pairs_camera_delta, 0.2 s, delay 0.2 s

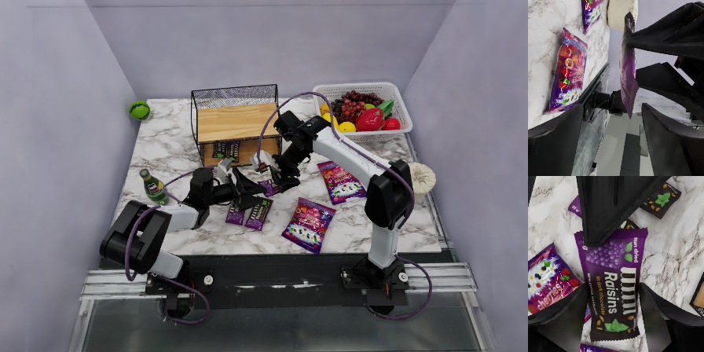R 42 22 921, -55 62 56, -43 -78 45, 52. L -12 57 920, 90 -21 37, 18 -60 -78, 61. Camera 954, 0 -51 -86

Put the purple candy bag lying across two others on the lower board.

R: grip=-4 | L: position x=+12 y=-21 z=-4 rotation rx=+3.5 ry=+0.5 rz=-3.2 grip=-44
